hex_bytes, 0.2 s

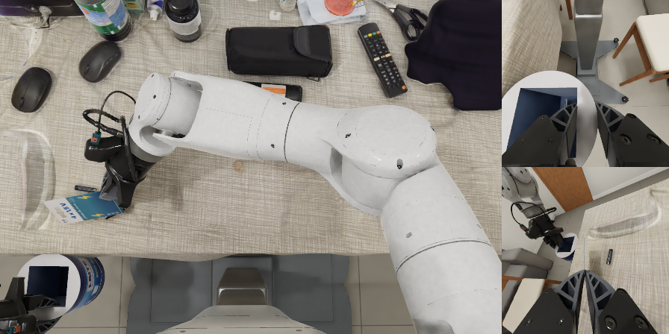R -249 761 73, -61 64 -46, -18 46 87, 1. L -378 873 -155, 43 91 -1, 0 0 -100, 27. Camera 849, 2 99 16, 100 -2 0

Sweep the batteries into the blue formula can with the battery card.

7D585A78581E7D177AFFF800800800800800800FFF
